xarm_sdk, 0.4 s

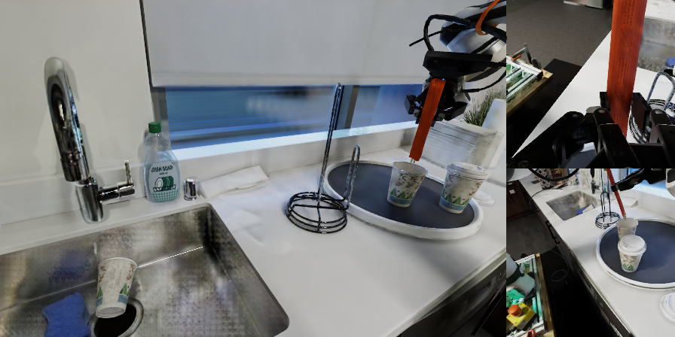R 535 -70 275, -46 81 -38, 87 50 3, 24. Camera 146 547 392, 84 -36 -41, -37 -93 5
arm.set_servo_cartesian([534.7, -70.5, 274.9, 176.0, -67.8, 123.7])
arm.set_gripper_position(244)

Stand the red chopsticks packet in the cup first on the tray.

arm.set_servo_cartesian([528.8, -72.3, 279.1, 180.8, -70.1, 119.3])
arm.set_gripper_position(0)
